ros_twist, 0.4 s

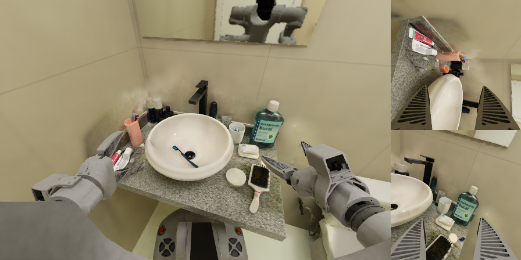R 117 -249 228, 93 3 -36, 15 -94 32, 118. L 119 259 225, 93 0 -36, 36 0 93, 119. Base. Camera -226 26 594, 78 0 -63, 0 -100 0

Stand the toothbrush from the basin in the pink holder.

right_twist: {linear: {x: 0.000, y: 0.000, z: 0.000}, angular: {x: 0.00, y: 0.00, z: 0.00}}
right_gripper: {position: 0.118}
left_twist: {linear: {x: 0.000, y: 0.000, z: 0.000}, angular: {x: 0.00, y: 0.00, z: 0.00}}
left_gripper: {position: 0.119}
cmd_vel: {linear: {x: 0.034, y: -0.034}, angular: {z: 0.069}}
